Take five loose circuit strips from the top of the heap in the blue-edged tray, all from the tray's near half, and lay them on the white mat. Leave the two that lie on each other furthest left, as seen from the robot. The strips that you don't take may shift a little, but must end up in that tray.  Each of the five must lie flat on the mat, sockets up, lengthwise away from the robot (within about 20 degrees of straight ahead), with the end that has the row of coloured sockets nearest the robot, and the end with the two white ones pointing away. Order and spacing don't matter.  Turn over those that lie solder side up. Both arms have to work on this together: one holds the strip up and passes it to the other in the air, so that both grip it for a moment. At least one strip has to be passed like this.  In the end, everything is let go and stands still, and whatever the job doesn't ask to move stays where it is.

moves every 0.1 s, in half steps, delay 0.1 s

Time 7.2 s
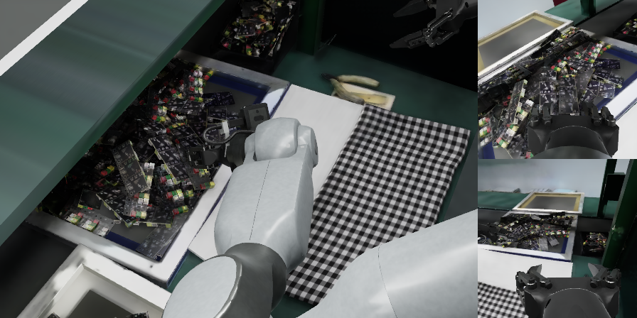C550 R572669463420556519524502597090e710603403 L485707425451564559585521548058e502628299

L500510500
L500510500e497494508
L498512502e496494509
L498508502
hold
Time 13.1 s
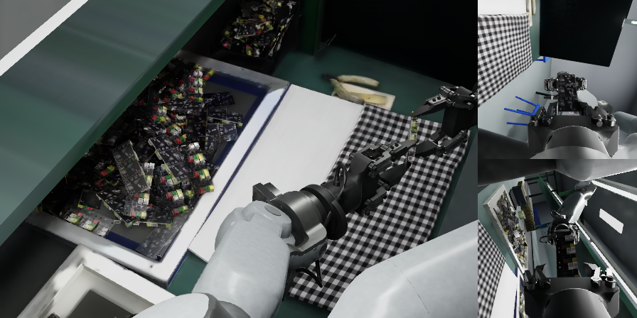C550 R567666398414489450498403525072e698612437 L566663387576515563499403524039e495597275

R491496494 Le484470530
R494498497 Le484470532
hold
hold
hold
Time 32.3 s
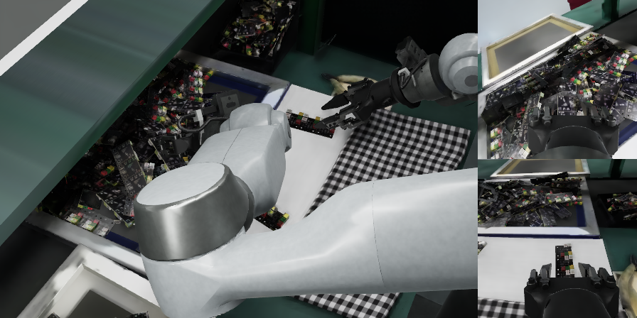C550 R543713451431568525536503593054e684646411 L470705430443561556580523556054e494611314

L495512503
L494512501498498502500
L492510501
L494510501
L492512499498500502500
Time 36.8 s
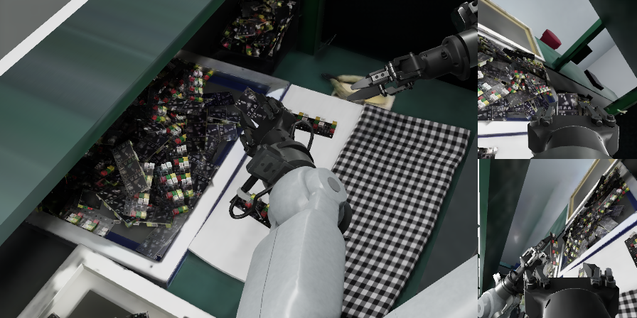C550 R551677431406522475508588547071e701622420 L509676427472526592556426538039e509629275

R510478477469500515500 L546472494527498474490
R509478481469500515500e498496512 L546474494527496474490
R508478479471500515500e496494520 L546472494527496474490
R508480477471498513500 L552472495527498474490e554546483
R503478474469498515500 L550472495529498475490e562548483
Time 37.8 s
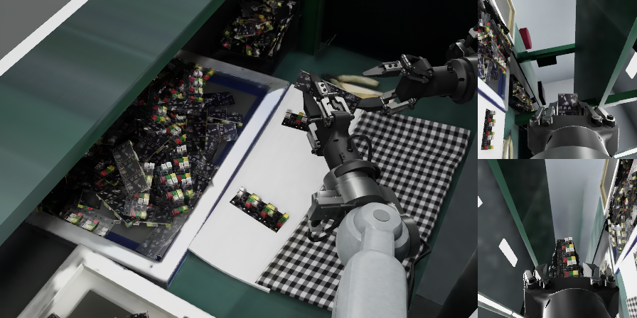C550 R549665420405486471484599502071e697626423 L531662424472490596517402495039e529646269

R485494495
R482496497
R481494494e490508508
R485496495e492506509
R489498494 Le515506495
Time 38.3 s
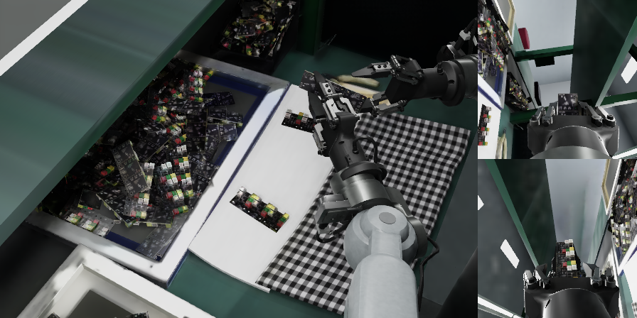C550 R545664418405485472484599502071e695628424 L532661423471489595514401493039e534649268

R489498496 Le517508495
R489496496
R488496498
R490496498
R494498499
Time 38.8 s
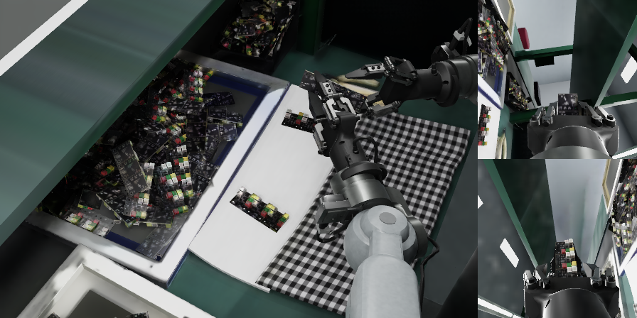C550 R542663417405485471484599502071e694630424 L533661423471489595514401493039e536649267

hold
hold
hold
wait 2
R499502496505500497500
R499504492509500496500
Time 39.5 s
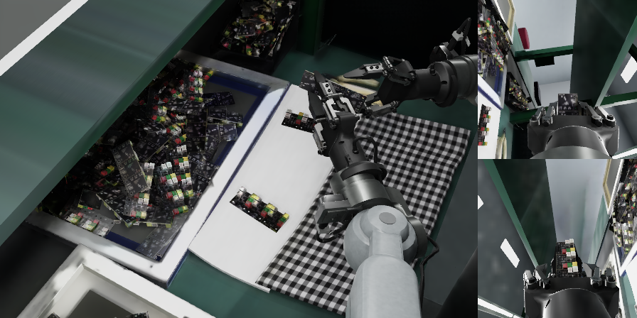C550 R542663417405485471484599502071e694630424 L532661423471489595514401493039e536649267

R501502492509500497500
hold
hold
hold
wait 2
R500500500500500500460
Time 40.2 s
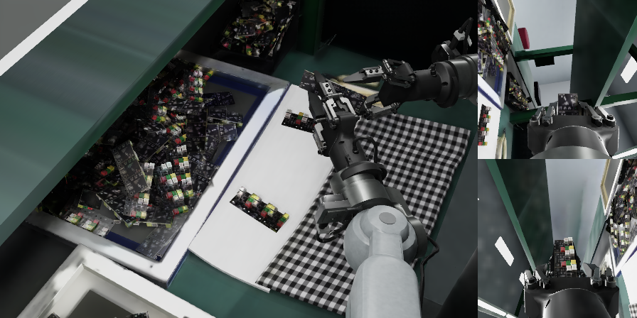C550 R542664416405488471486599506071e695629424 L532661423471489595514401493039e536649267

R500500500500500500460
R500500500500500500460
R500500500500500500460
R500498500500500500462
R500498500500500500462
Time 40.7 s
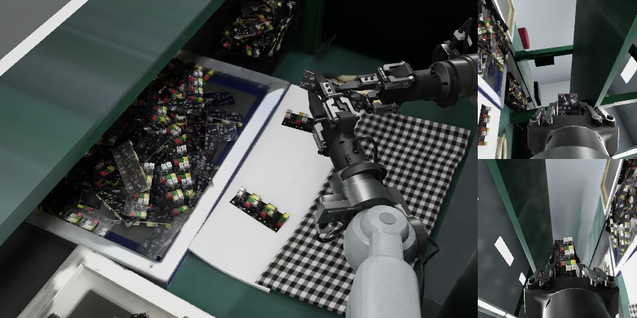C550 R542664416405488471486599506039e695629424 L533661424471489595514401493039e536649267

R500500500500500500462
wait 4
L500500500500500500515
L500500500500500500515
L500500500500500500513
L500500500500500500505
hold
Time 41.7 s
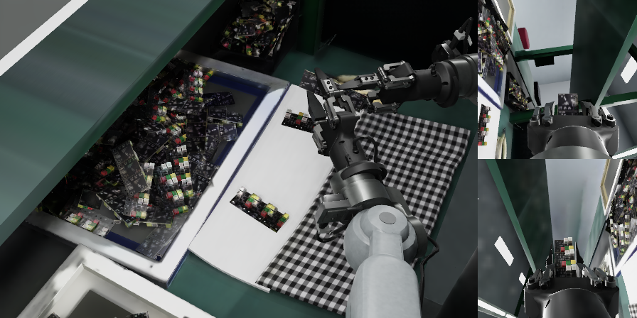C550 R542664416405488471486599506039e695629424 L533661424471489595514401493052e536649267

hold
hold
R523508510505500497490 L499510471493502505500
R545518520511500494490 L498518443488504510500
R543520520511500494490 L499516449490504508500
R520526516520500489490 L486516467485506514500e492470464
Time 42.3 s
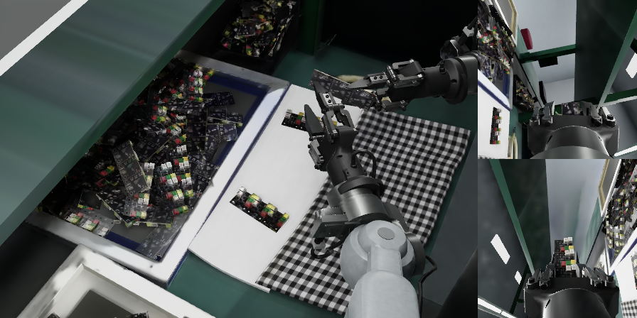C550 R547665418405491471488599511039e697625425 L532664417473493596519402498053e534644261

R503532517531500485490 L470522474478508522500e481462468
R495528517533500486490 L450524475475508526500
R493530517533500486490 L453520481475510528500
R491528515533500486490 L453522481475508528500
R489528514533500486490 L457524482475508526500
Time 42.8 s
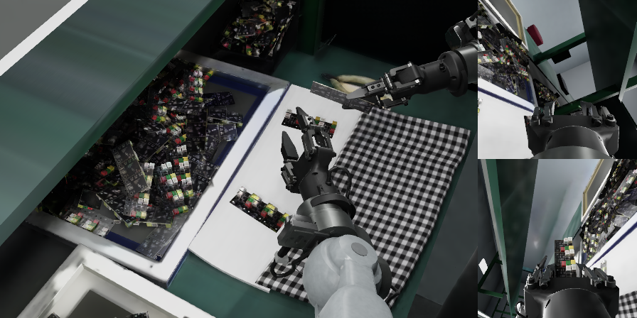C550 R547674422405510471499594534039e699620428 L524671411480507598537408515053e529635254

R487526514533500486490e499500504 L455524482475510526500
R487528516533500486490e497502504 L455522482475510528500
R487524516533500488490 L451524481475508528500e487476492
R487524516533500488490 L455526480473508526500e491482494
R488526512533500486490 L449524481473508526500
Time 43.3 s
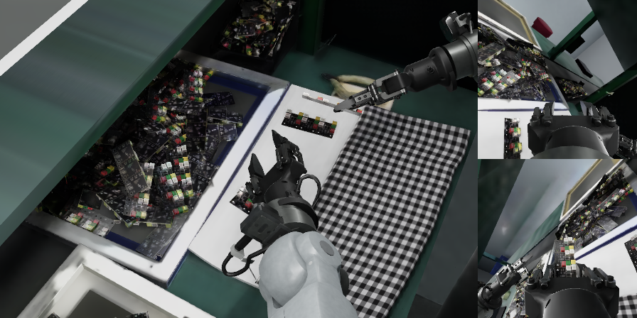C550 R545684427408533479513576564039e698620430 L512680405484529594561428533053e523626252

R486526510533500486490 L448522483475510528500
R486524510531498487490 L448524483475508528500
R486526512531498487490 L451530479473508526500
R486528512533500486490 L453528479475508526500
R484526507533500486490 L449526479475508528500
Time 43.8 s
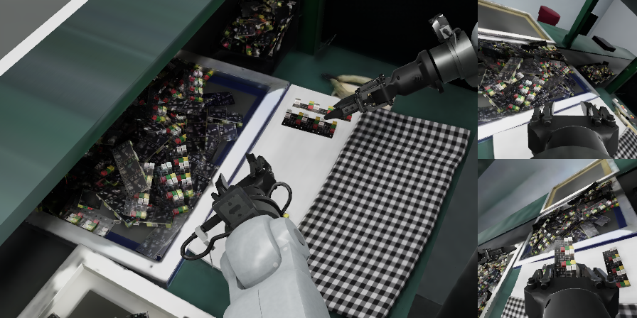C550 R543692432413549491522553582039e695622434 L502686400483546587578452541053e519622252

R484524507531498487490e478542488 L451528479473510526500
R484526509531498487490e478550476 L450526483473508526500e489504514
R483530513531502487490 L450528483473508528500e491508517
R482530509531502487490 L454528486475508526500
R480546509529500487490e464562463 L447534490475508526500
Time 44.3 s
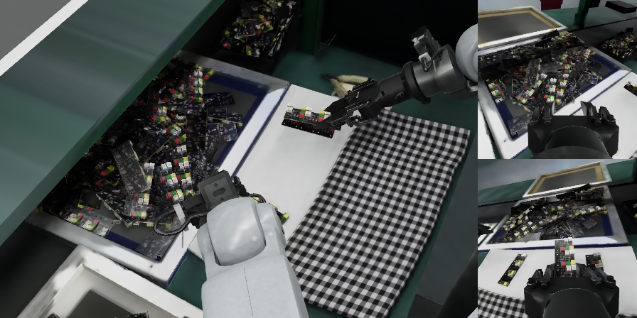C550 R540701437422562511528518594039e689632432 L488695394475563573590487542053e515621256

R478556508526500489490e465566447 L450538495475508524500
R485540505513502494490 L468526498485506514500
R490528498 L480522511495502505500
R493528503e492524456 L482526519
R494530501e494528442 L486524522498500502500
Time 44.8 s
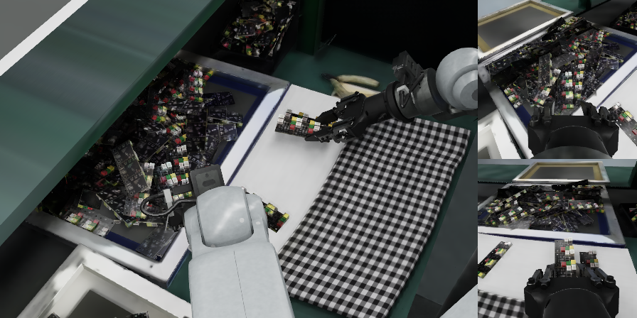C550 R537711439426564520527501596039e682642425 L479703395469569566592505538053e511622262

R497526504 L485520516e483498525
R500520502 L490516512498502502500e482492523
R497514504e495516462 L490514508
R496512499e494518452 L492510509
R500512502 L494508509
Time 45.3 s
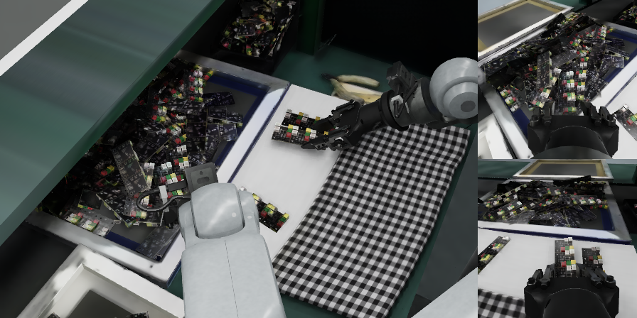C550 R536716439426564520527501596039e681647417 L477707398469570565593507537053e509623268

R502510502 L494506509
R500510502 L494506509500500502500
R497508504e493512460 L495506507e487492514
R498506502e492514452 L497504506e486488512
R502504502 L498502502
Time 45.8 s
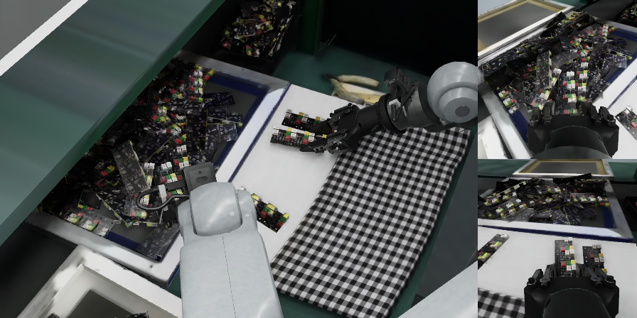C550 R535718439426564520527501596039e680649411 L476709400468569565592507537053e507624270

R504502501
hold
hold
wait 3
R500500500502500500516 L498504502498500500500
R500500500502500500516 L497508504496500497500
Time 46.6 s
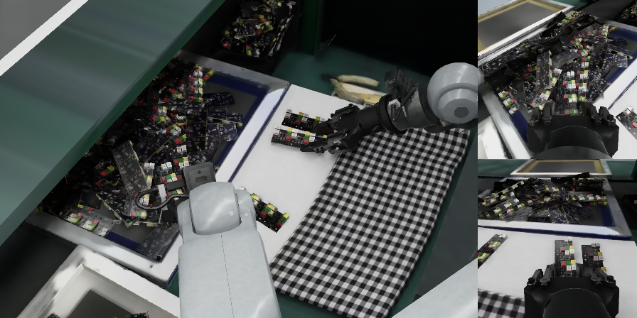C550 R536718440427565521528501596039e680650407 L476710400468570564592508537053e507623271

R498502498500500500514e496506477 L497508504
R498502498500500500505e495508471 L498508502
L498510502498500498500
L500510502e488490510
R502496500 L500508502497502495500e488486512
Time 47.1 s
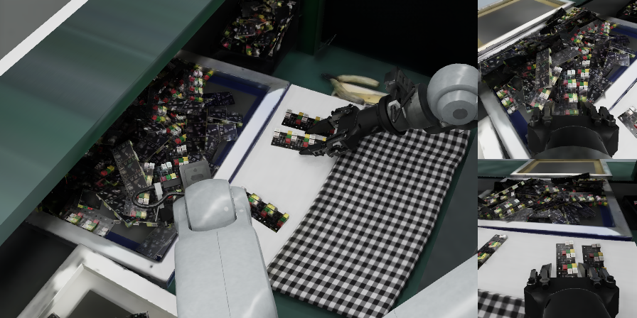C550 R535718439426564521528501596054e679650405 L475712401469571563593507537053e506623273

R504492501 L496508501
R502488500e500502478 L495508503
R502488498e500502476 L500510502498500498500
R502488498 L500510502
R502490498 L500510502498500498500
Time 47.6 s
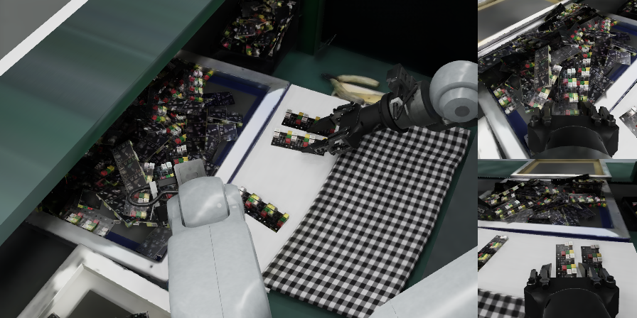C550 R536717439426564521528501596054e680650402 L474714402472573562593505537053e504622276

R502490500 L500510502e490490512
R504488501 L500510502e488488512
R504488499 L496508501
R502488498 L498510502
R502488500 L500510502
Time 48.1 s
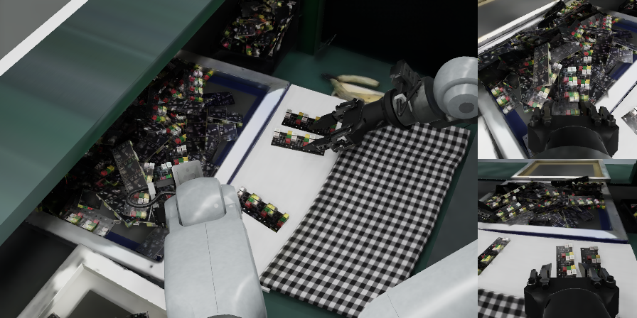C550 R537714439426564521528501596054e681649402 L474716402472573562593505537053e503621278

R504488503 L500510502
R504494503 L502508500
L504504499
L504502499
L504502499
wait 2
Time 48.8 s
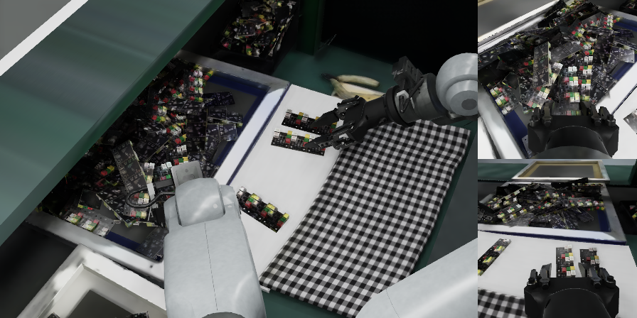C550 R537713439426564521528501596054e682649402 L474717403472573562593505537053e503622279

hold
L500502498498500498460
L500502498498500498460
L494502497498500500460
L494502497500500502462
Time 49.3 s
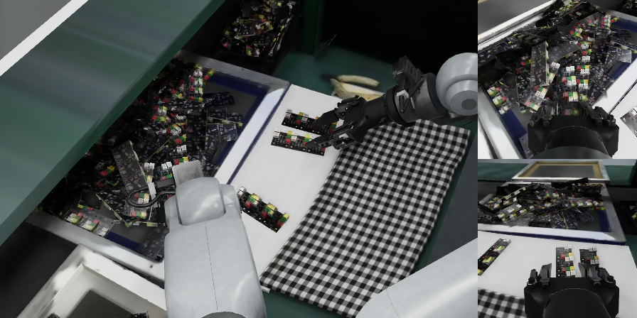C550 R537713439426564521528501596054e681649401 L475717403473574562593503536039e503622279

L494502497500498502462
L496502497498498500462
hold
hold
hold
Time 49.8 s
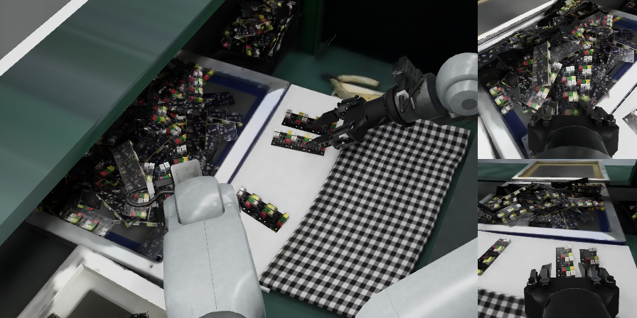C550 R537713439426564521528501596054e681649401 L474717403472574561593504537039e502621279

hold
L505496497492500497490
L507490495487498494490
L516486493487498496490
L526482492489498496490
L536476490493500495490e486470498
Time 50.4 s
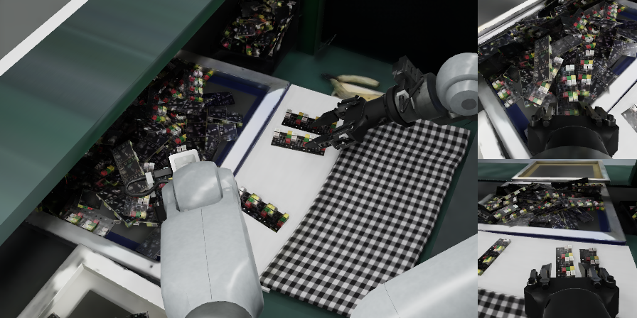C550 R537713439426564521528501596054e681649401 L474716400473580553592505539039e501620280

L552476485497502495490e486464489
L552462481500498498490
L548442482505492497490
L558450484507480495490
L567470480509470494490e513506474
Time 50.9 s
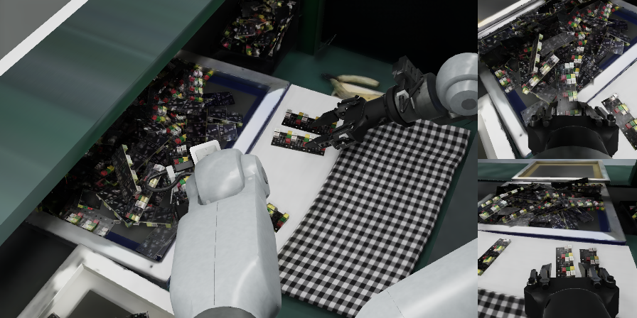C550 R537713439426564521528501596054e681649401 L483709394474583549590504543039e501615275

L577484479510470490490e516512479
L569486478508470491490
L569490480510468492490
L569494480510468492490
L565508477508470491490
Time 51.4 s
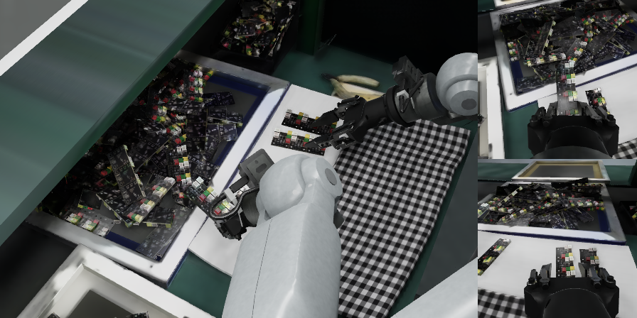C550 R537713439426564521528501596054e681649401 L499706386463582544571494570039e506620269

L556516484507474493490
L543516489505482495490e527538497
L527520499505492497490e521528496
L511522504
L502524502
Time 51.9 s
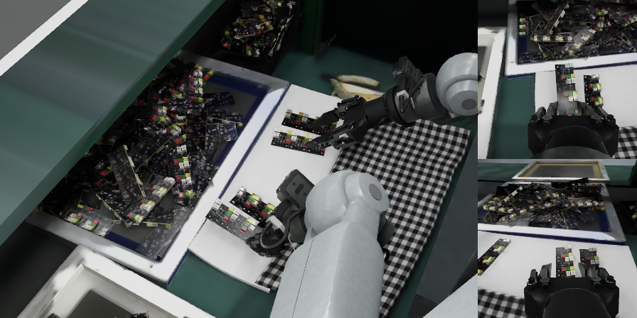C550 R537713439426564521528501596054e681649401 L509710382459582541558488581039e511628268

L502520502
L504516503
L504512503
L502510502
L501508504
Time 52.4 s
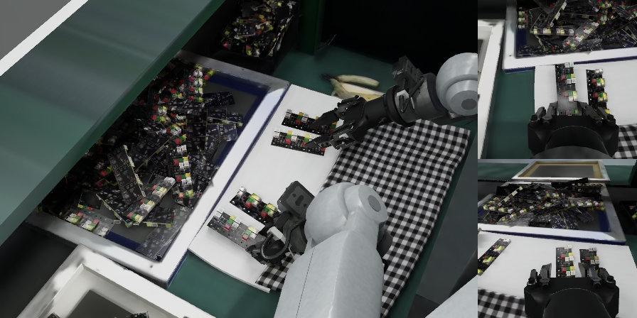C550 R537713439426564521528501596054e681649401 L510716382459582541557488581039e513629268

L503508505
L503508505
L501504504
L501500504
L501498504
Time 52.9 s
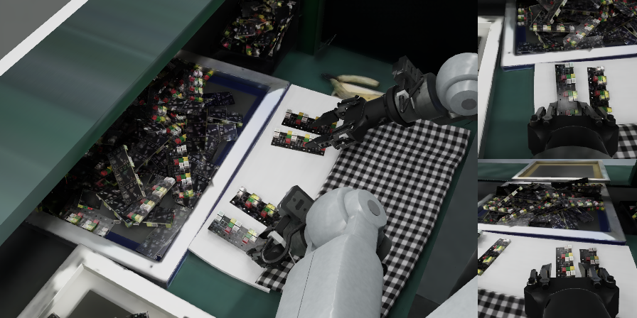C550 R537713439426564521528501596054e681649401 L510718382459582541557488581039e513630269

L501498504
L501498504
L501498504
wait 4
L500498502500500500514
L500498502500500500512
L500500500500500500510
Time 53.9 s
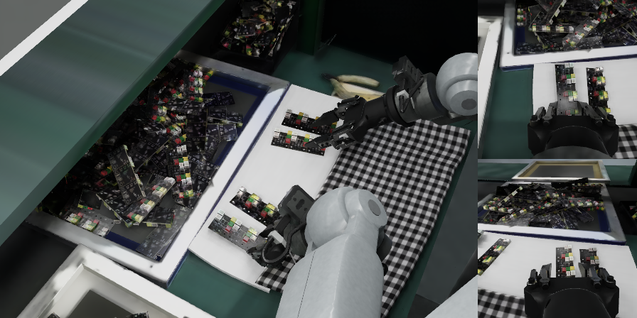C550 R537713439426564521528501596054e681649401 L510718382459581541557488581043e513630269

hold
hold
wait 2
L495468505500502500500
L492436511502506502500
L478436541509518508500
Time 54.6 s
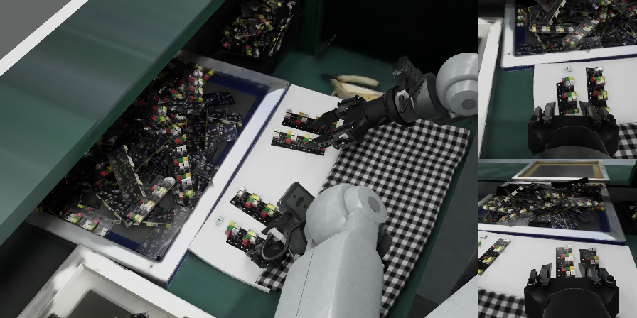C550 R537713439426564521528501596054e681649401 L510714382459582541558488580049e512629268

L473460558510528510500
L475484536507518507500e496496501
L471492535507518507500e498498502
L470494552508528510500
L469494535504518509500
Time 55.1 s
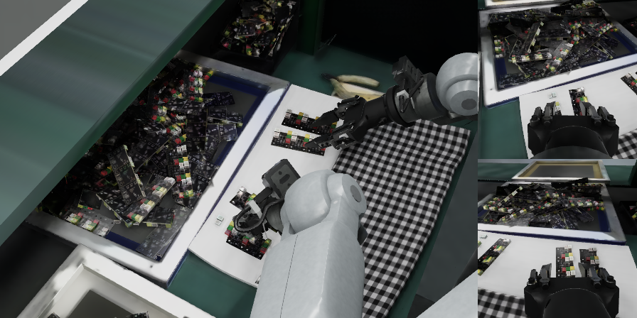C550 R537713439426564521528501596054e681649401 L505706394465575556575487565049e510626268

L471496535505518507500
L474496554508530510500
L469496535506518509500
L472500533505518507500e496502513
L472496554508528510500e492502521
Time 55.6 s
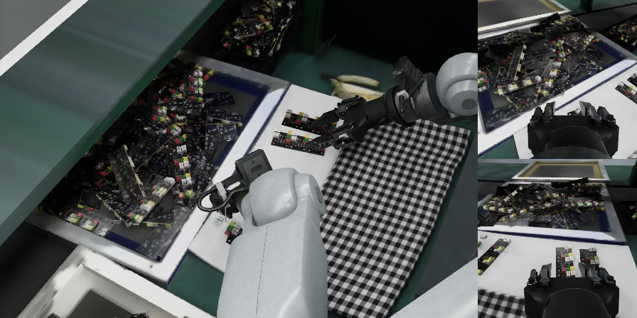C550 R537713439426564521528501596054e681649401 L498705404472569567587489548049e506623272

L469496537507516507500
L469496535505516507500
L470494554508528510500
L469494539506518509500
L465500534504516509500
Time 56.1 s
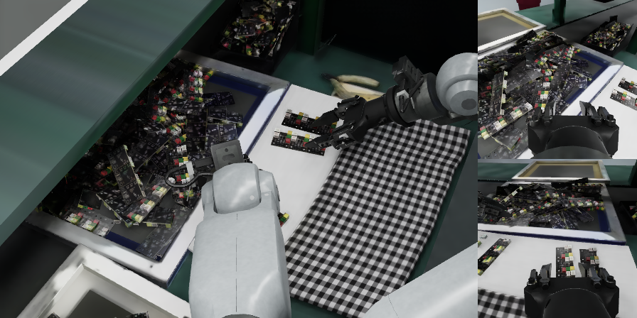C550 R537713439426564521528501596054e681649401 L492703416482562577596493528049e503622278

L472500552508528510500
L469496539506518509500
L467504537504514509500e496508534
L478506553507524507500e495514550
L473502550507518505500
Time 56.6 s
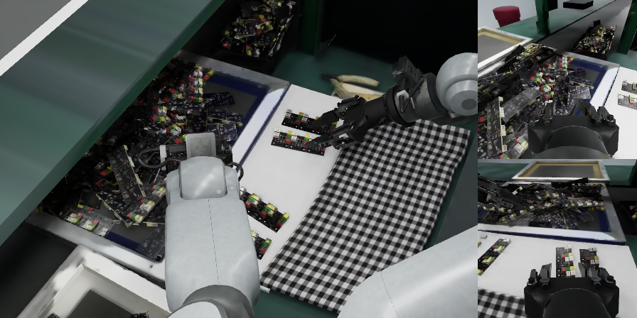C550 R537713439426564521528501596054e681649401 L488703427494556583600499508049e501622286

L471510535503508505500
L484516534
L494516531500502502500
L496514524
L497512518500502502500
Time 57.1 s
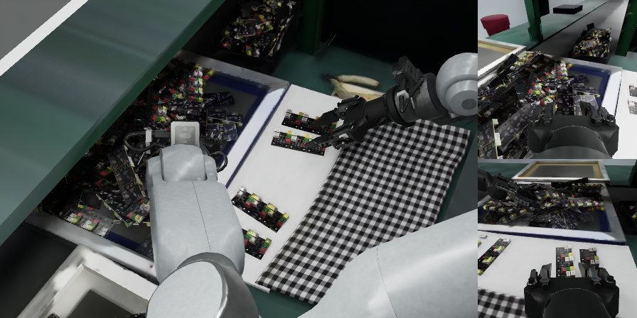C550 R537713439426564521528501596054e681649401 L484705436498554584600501501049e500624296

L499508516
L498508512
L500506512500502500500
L500506510
L500506512
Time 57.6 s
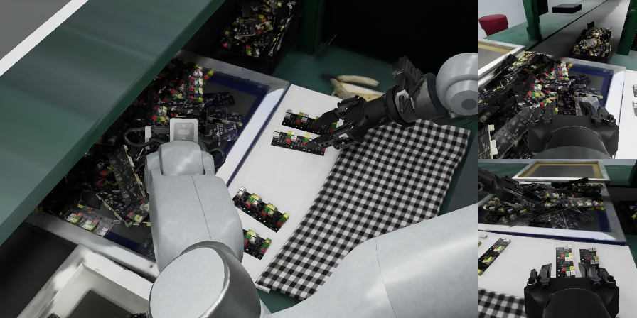C550 R537713439426564521528501596054e681649401 L483708440499554584600502500049e500626301

L500506512502502500500
L501504508
L500506500
L502502500
L504502501
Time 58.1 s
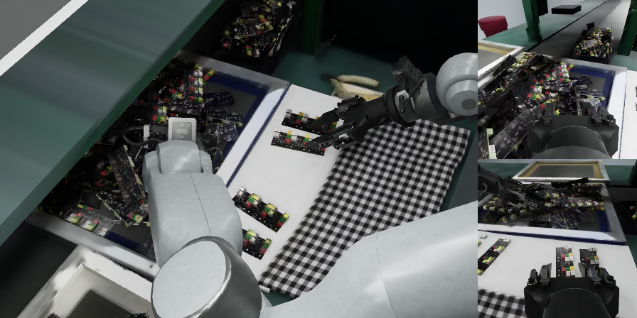C550 R537713439426564521528501596054e681649401 L483708441499553585600502499049e501626303

L504502501
L504502501
L504502501
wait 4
L500504502
L501508506
L501510506
L499508504
L497508504
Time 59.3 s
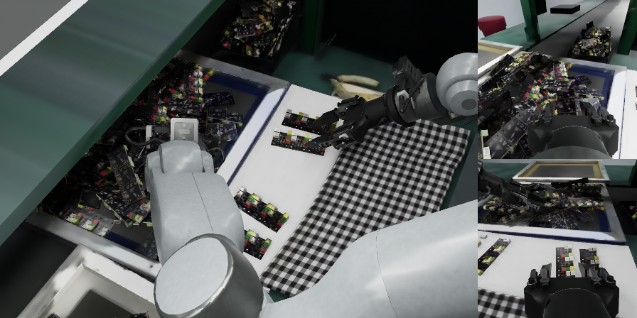C550 R537713439426564521528501596054e681649401 L483710442500553585600502499049e501627305

L499508504
L501510504
L499508504
L499508504498500500500
L497508504
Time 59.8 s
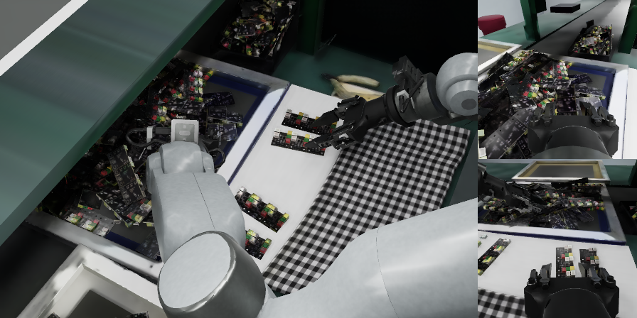C550 R537713439426564521528501596054e681649401 L483712443500553585600502499049e502628306

L497510506
L497508504
L499508504
L499510504
L499510504
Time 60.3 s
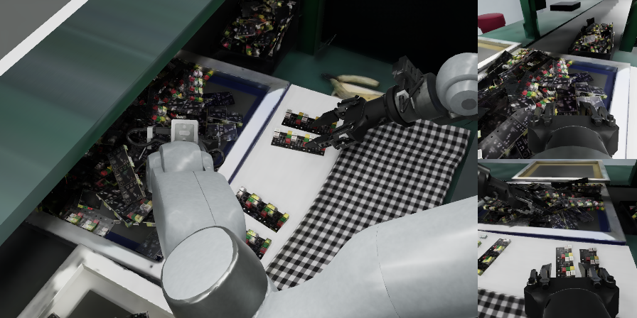C550 R537713439426564521528501596054e681649401 L483714445500554584600502499049e502629308

L500508502
L498504500
L500500500
hold
hold
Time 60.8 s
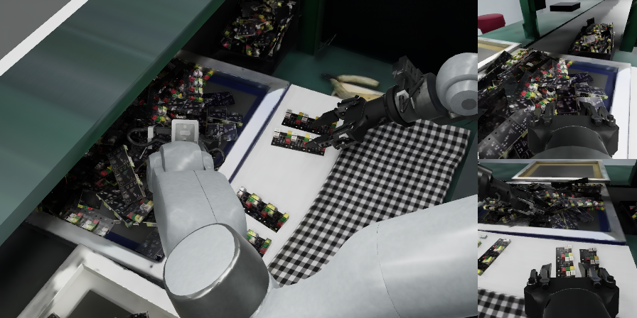C550 R537713439426564521528501596054e681649401 L483714446500553585600502499049e503629310

hold
hold
L500500500500500500460
L500500500500500500460
L500500500502500500462
L500500500502500500462
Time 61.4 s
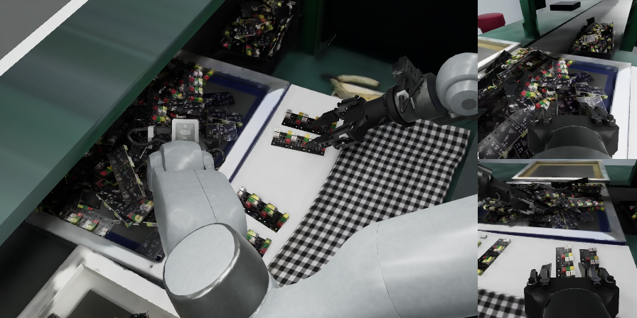C550 R537713439426564521528501596054e682649401 L483714446500553585600502499039e503629310

L498500500500500500462
hold
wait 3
R505470495504498503518 L500496500494500501490
R512442490508496503518 L500494498488500500490
R516440493508494503512 L502492498488500500490
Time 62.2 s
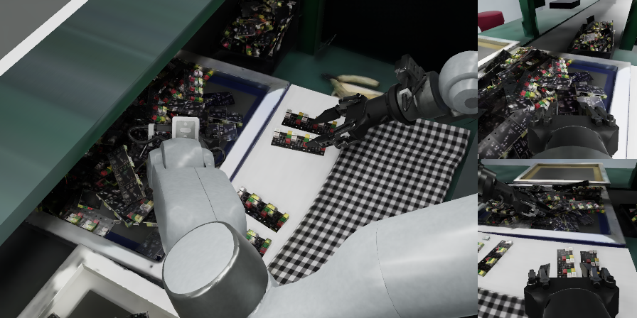C550 R538709438425563521527500596064e683647401 L483714445500556583600502499039e502628310

R523454488515488509500 L516488493490502500490
R530462481524482514500 L528482489490502500490
R540480473524480512500 L539472485492502501490
R540488469524478512500e550438495 L546464484
R538492472523480510500e539446487 L548454480497502493490
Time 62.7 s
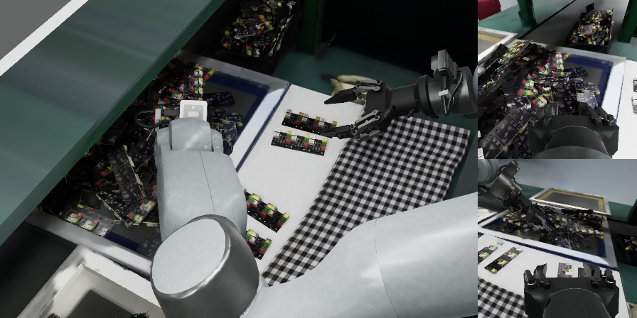C550 R542696436417551522518487598071e694636404 L486712442499564577600503499039e500625308

R538494480521484510500 L548442480496502487490
R527496487515488507500 L534446494501502492490e497492473
R526500489515488507500 L541458487499502484490e501498472
R525488484518484511500e517472485 L558468472495500473490
R527496487515488507500e512480476 L547470478498500477490
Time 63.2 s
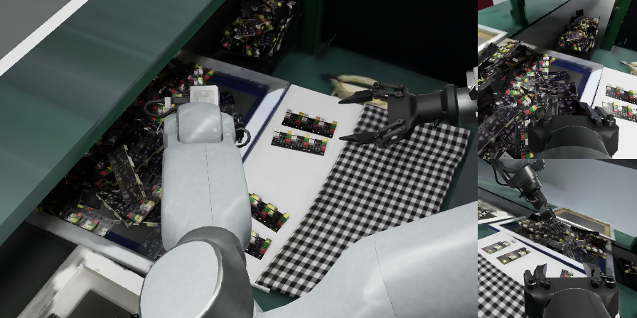C550 R548692429408536516504469595071e701625404 L497701436507567574600490499039e498622299

R526494490515490507500 L553472477496502475490
R527486485520486512500 L563472469494500468490
R524494490515488509500 L544476480496500479490e490478486
R524498488515488507500e506488487 L547478478496502479490e488472488
R525486484522484512500e507488485 L554474469495502473490
